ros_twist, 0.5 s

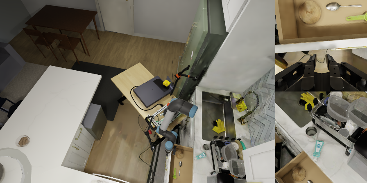R 331 -385 -50, 10 8 -99, 56 -83 -1, 25. Camera 380 -864 1732, -43 34 -84, 61 79 0

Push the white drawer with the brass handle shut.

twist: {linear: {x: 0.000, y: 0.001, z: 0.001}, angular: {x: 0.00, y: 0.00, z: 0.01}}
gripper: {position: 0.025}
